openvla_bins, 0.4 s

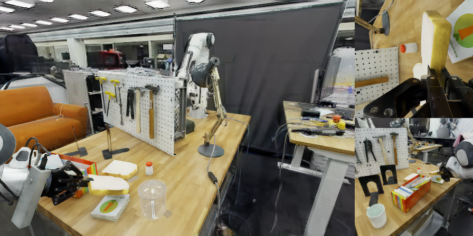R -293 212 574, 65 26 72, -34 94 -4, 10. Camera 486, 1 -95 -30

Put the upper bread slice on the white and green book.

128 136 130 128 128 128 0
